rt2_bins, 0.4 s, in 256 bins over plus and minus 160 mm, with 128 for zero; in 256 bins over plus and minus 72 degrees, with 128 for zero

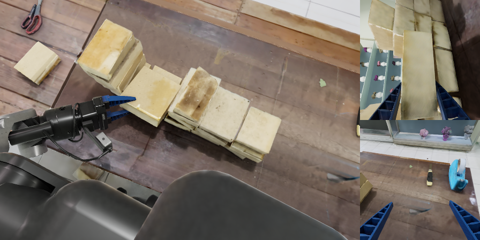R 341 -418 247, 77 30 -57, 36 -93 0, 101. L 277 273 102, 71 -67 -23, -31 0 -95, 52. Camera 123 33 885, 22 12 -97, 46 -89 0

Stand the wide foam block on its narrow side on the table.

0 128 128 128 128 128 128 0 128 127 134 128 128 127 172
